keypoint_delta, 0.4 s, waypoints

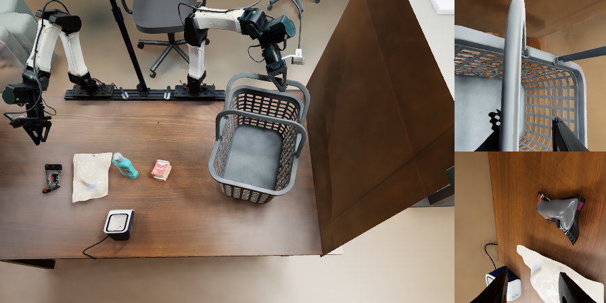R -736 1031 571, 2 62 -78, -1 78 62, 37. L 205 813 668, 35 59 -73, -15 -73 -67, 32. Camera 1192, 1 89 45, 100 -1 0

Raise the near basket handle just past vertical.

R501500500499496497498503503 L473462449535498517533488514
